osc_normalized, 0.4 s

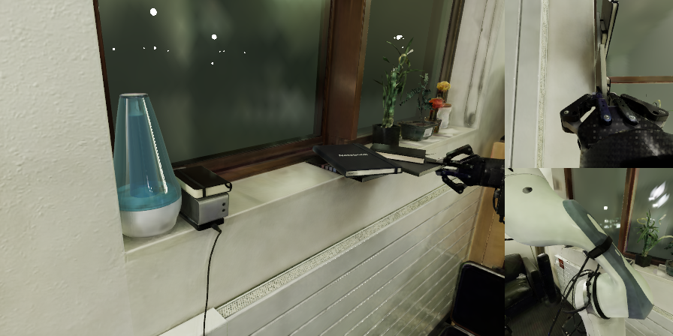R 656 -250 2, 92 40 0, 0 -1 100, 13. Camera 317 683 278, 72 -62 -31, -65 -76 0

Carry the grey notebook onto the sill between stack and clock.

[-0.237, 0.030, 0.009, 0.000, 0.000, 0.000, 1.00]
